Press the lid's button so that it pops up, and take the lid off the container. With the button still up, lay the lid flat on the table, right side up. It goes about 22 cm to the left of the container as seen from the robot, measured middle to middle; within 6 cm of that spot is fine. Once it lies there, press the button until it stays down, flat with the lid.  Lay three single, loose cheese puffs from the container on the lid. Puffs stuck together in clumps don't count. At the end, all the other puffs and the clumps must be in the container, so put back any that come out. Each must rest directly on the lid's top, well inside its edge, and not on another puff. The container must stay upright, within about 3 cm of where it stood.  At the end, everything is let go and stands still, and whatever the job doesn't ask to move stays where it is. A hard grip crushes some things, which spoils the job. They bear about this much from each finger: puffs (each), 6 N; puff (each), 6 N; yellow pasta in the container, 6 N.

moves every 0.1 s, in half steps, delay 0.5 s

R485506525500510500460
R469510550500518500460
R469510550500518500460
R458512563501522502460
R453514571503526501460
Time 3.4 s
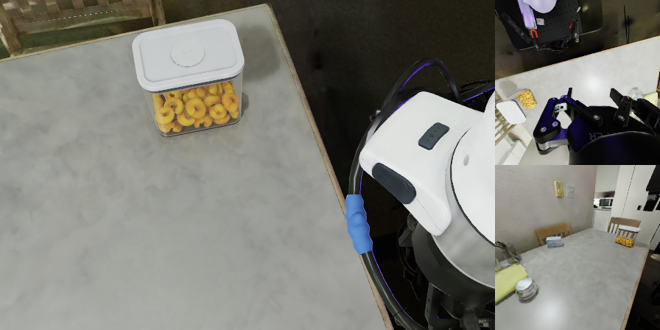C563 R535621279499600497500497400088e643532330

R446518582504530502460
R455514566504524502460
R453514567503526501461
R451514570503528501470
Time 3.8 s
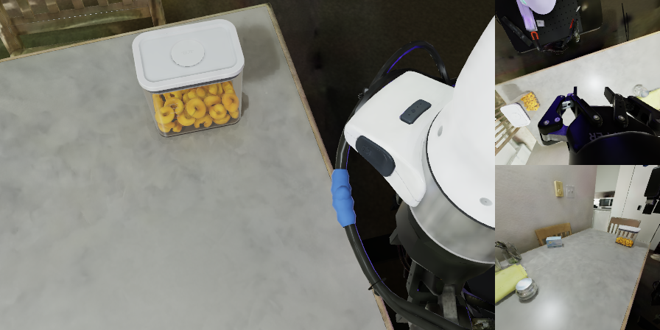C563 R533622284500600496494496400062e642531329

R443514581504530502479
R450508566504524502489
R449508567503524501500
R445508569503528501500
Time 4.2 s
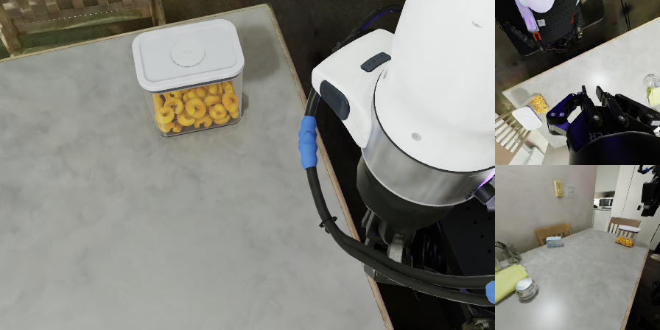C563 R527625294500600496481496402021e639531328

R439510582503530501500
R449508567503524501500
R447510568504526500500
R444510572505528501500
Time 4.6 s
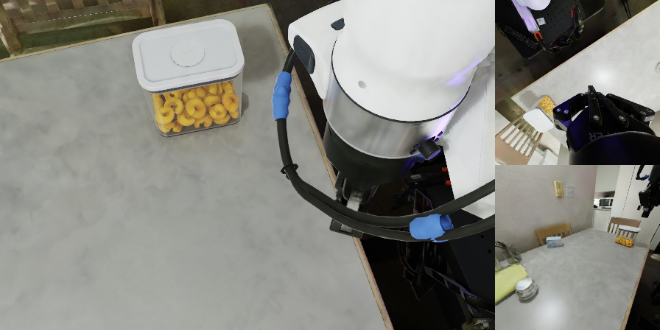C563 R522627303500600496470497405000e636530327

R439510582505530501500
R449508567503524501500
R446508571503524501500
R444510574504528500500
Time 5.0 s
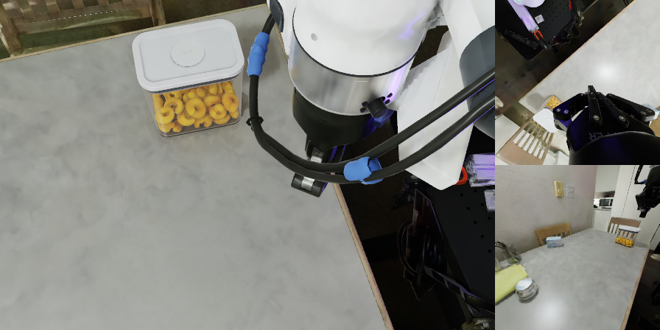C563 R516629313500600496458497409000e631529327

R438512584504530500500
R449508567504524500500
R446510571504524500500
R444510574504528500500
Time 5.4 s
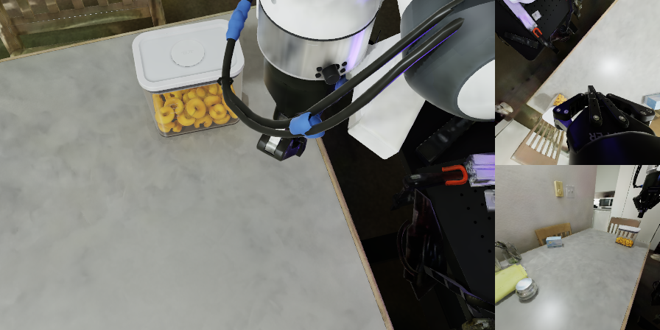C563 R510631323500600497447497415000e625529327

R438512584504530500500
R449510571504524500500
R448512574504524500500
R445512576504528500500
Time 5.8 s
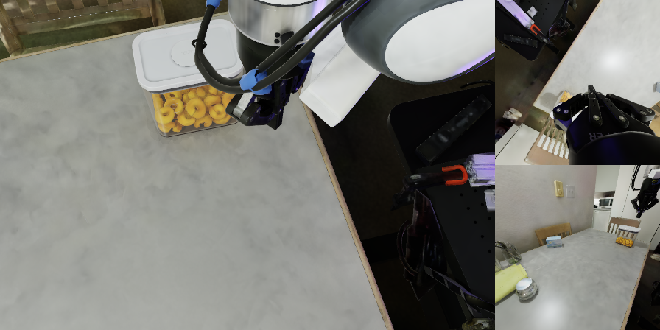C563 R504634333500600497436498423000e617529327

R439512586504532500500
R449508571503524501500
R445510573503524501500
R442510575503526501500
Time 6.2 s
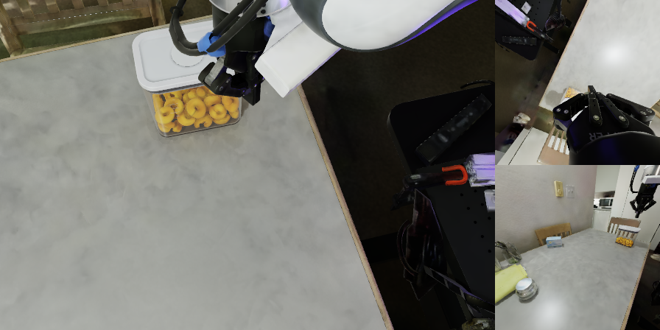C563 R499635342500600497428498431000e611529328

R437512583503532501500
R449510567503526501500
R445512569502526499500
R444512572500528500500
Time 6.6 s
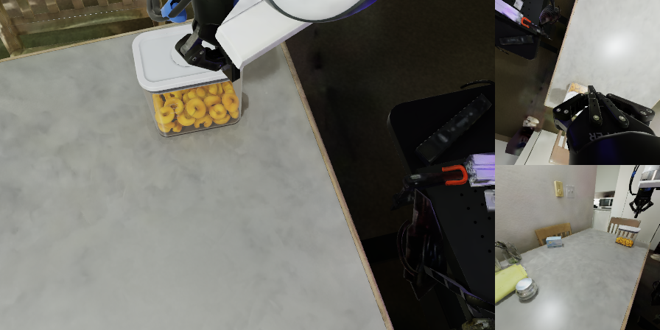C563 R492638353500600498419499442000e602531330

R440510576500530500500
R449508564500526500500
R454508557499522498500
R458506547499520498500
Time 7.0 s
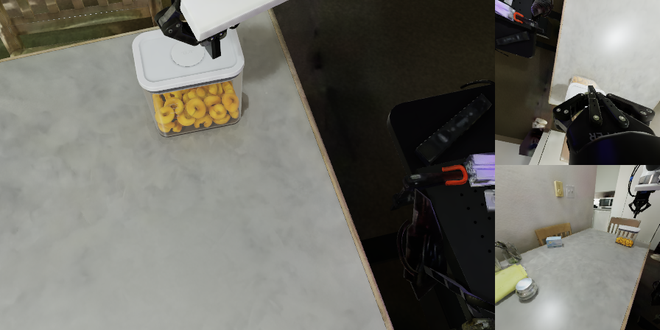C563 R487639362500600499413500451000e596533332

R464504542497518499500
R469502539497518499500
R475500533497516499500
R478498526496512498500
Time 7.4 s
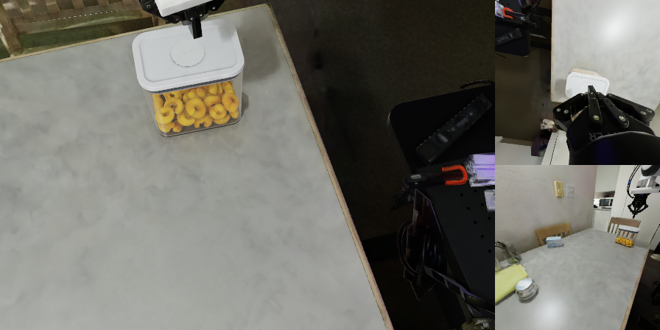C563 R481642372500600501407500462000e588536335

R481496523496512498500
R482496520498510497500
R484496521499510498500
R484498521499510498500
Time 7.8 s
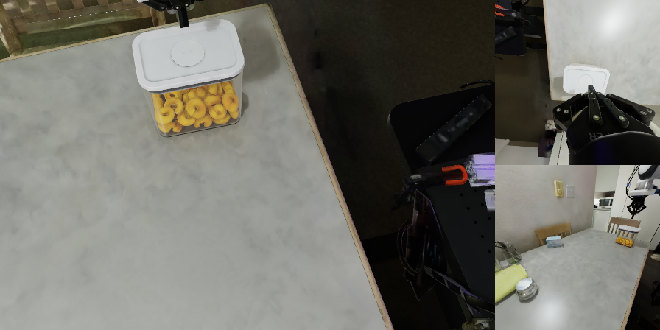C563 R476643378499600501405499469000e583538336

R488496516497508499500
R491496512497506499500
R494494506496506498500
R495492503
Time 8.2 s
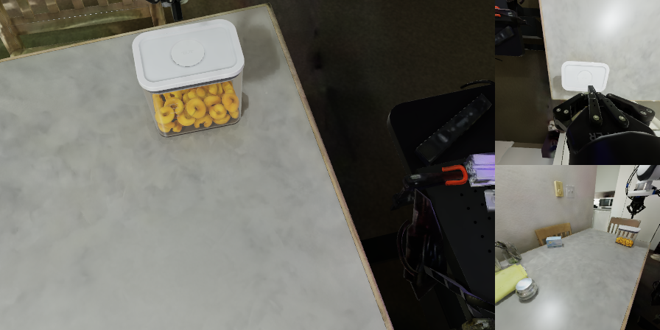C563 R474644381500600501404500474000e580540337

R495492503
R495492503
R498494504
R498498504
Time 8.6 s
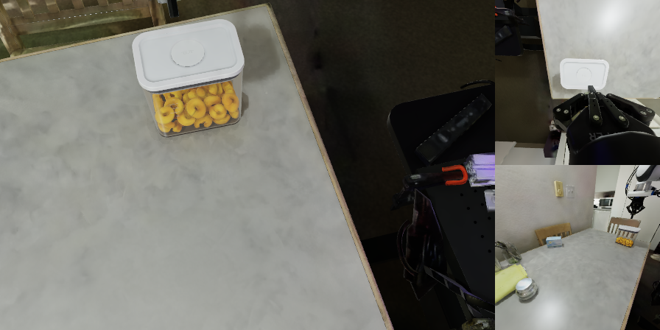C563 R473644383499600501403500475000e579541338

hold
hold
hold
hold
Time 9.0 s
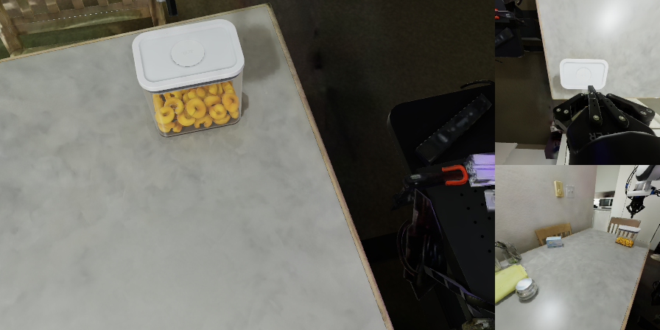C563 R472643383500600500403500477000e578542338

hold
hold
R510526490
R519554482
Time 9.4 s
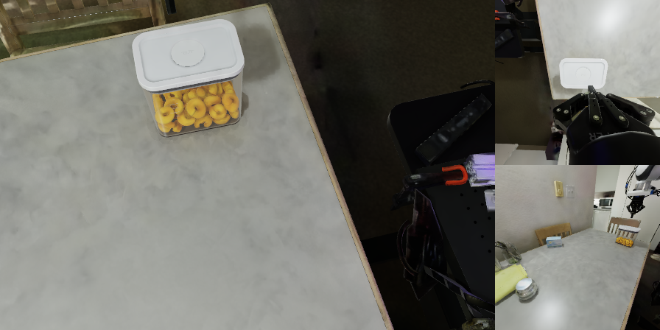C563 R472644384501600500403501478000e577542338

R519556482
R517566481
R511564482
R509562483
R509556483
R507548484
R504532486
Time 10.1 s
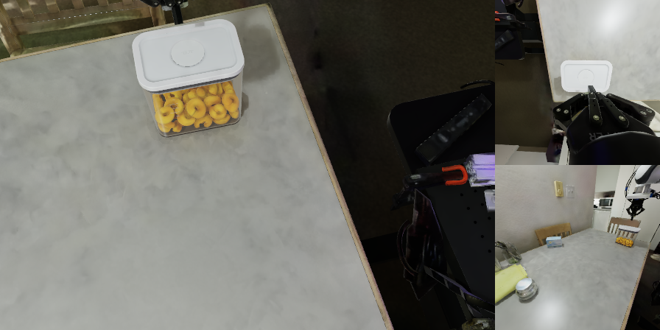C563 R474649383502600499402502478000e577542339

R502526487503500505500
R499522491503500505500
R499522491
R499522491
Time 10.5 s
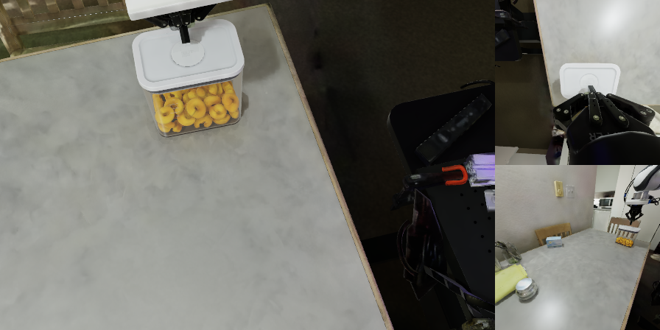C563 R476658382503600499402502478000e575544339

R499522491
R499522491
R499522491
R499518491
